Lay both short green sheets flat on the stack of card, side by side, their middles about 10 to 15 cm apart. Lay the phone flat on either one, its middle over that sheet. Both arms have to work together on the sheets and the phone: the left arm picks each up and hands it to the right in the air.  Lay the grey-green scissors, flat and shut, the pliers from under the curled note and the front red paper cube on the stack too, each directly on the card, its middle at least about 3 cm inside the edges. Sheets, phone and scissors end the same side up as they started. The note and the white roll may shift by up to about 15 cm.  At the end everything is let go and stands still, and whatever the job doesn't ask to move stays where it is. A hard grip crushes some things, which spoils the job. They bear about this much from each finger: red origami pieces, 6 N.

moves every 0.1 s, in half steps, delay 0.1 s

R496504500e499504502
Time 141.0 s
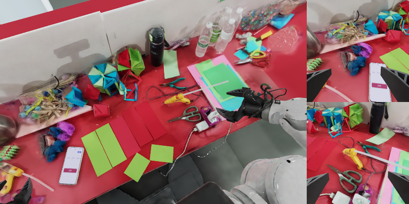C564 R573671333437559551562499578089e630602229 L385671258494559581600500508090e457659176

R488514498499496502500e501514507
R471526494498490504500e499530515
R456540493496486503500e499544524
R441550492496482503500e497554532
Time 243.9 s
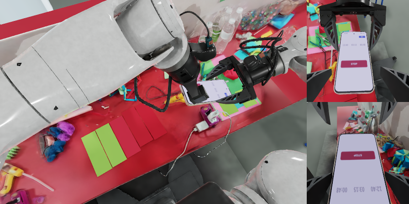C564 R547625320414547478475500597079e632588261 L532609316551585512524499403089e444550251

L495500502
hold
hold
R505502507501502498490e500502500
R519508532503514499490e501508494
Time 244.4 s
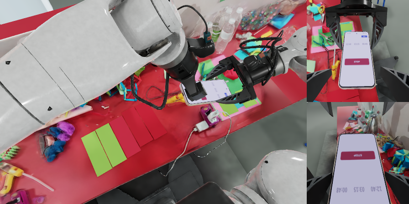C564 R547625320414547478475500597079e632588261 L531607316550586513525500403089e444547249

R542514567504528500490e502518488
R570524595506542501490e503526481
R597536613508552502490e504536475
R624552621506560501490e502546474
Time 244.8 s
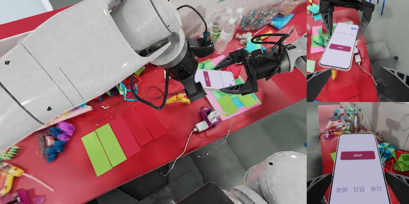C564 R557629335412547500498496600079e632592259 L530607316550586513525500403089e444547249

R650572623504566500490e501556476
R668594611502570501490e497564476
R676616591497570501490e492570480
R673640570493568501490e487576486
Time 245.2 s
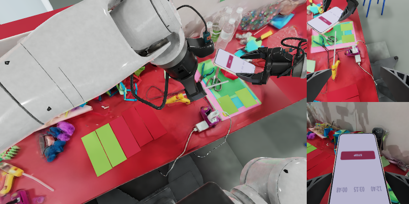C564 R588646359422547542544493590079e632604255 L530607316550586513525500403089e444547249

R659660546489564499490e482578495
R635674522486556497490e477578501
R609680502481548497490e473574509
R581674492480542494490e470570514
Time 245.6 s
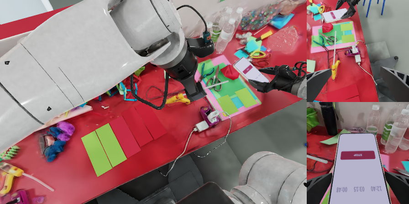C564 R619679368448553567578497563079e628619254 L530607316550586513525500403089e444547249

R553662485480534494490e468562517
R530640482484524496490e471552521
R517614484487516495490e473542522
R506582488489510494490e480530517
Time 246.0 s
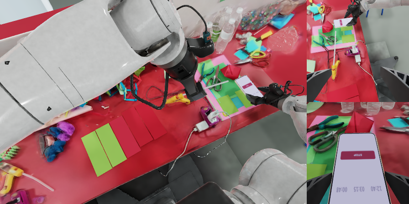C564 R630710364466564569590500544079e623630257 L530607316550586513525500403089e444547249

R500546496495506497490e488518510
R498518499e494508503
R497504501
hold
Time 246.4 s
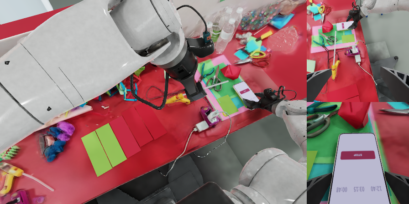C564 R631719363470567568591500540079e620634259 L530607316550586513525500403089e444547249

R496498503
R498498504
hold
R497502501
R497506501
R500508500
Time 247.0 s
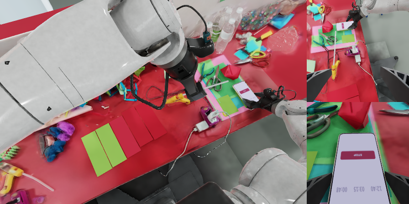C564 R631719363470567568591500541079e620634260 L530607316550586513525500403089e444547249

R500510500
R500510500
R498510499
R498510499
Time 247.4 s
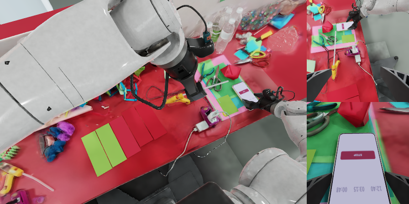C564 R631721364470567568591500541079e619635261 L530607316550586513525500403089e444547249

R498510499
R499512497
R500500500
R500500500500500500490
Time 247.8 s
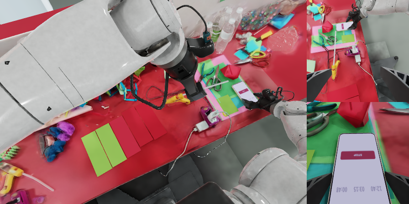C564 R631721364470566569591500541079e618635262 L530607316550586513525500403089e444547249

hold
hold
hold
R501502498500500500514
